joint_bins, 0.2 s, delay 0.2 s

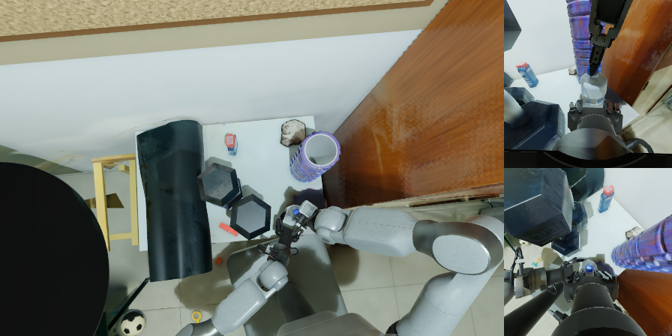R joints 73 70 -125 121 143 -19 15, 398 -96 177, 19 15 -97, 62 -78 0, 23. L joints 44 -59 36 -110 -41 30 -30, 397 -96 68, 64 -54 -55, -65 -76 0, 66. Camera 404 78 1421, 16 -5 -99, -30 -95 0

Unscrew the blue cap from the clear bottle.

128 125 125 125 95 120 108 0 120 131 137 128 120 123 122 72
